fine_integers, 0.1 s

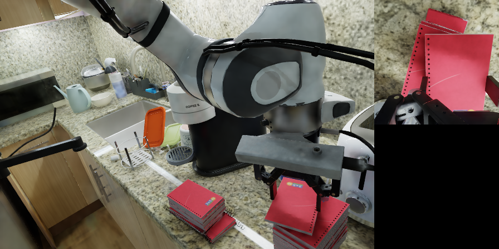R 626 -133 129, 0 -1 -100, -32 95 -1, 76. Camera 302 -333 498, 48 76 -43, 77 -60 -20
62602,-13343,12865,5008,-30959,162,7611

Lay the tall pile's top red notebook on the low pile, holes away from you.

60241,-9275,14065,8872,-30079,-48,3644
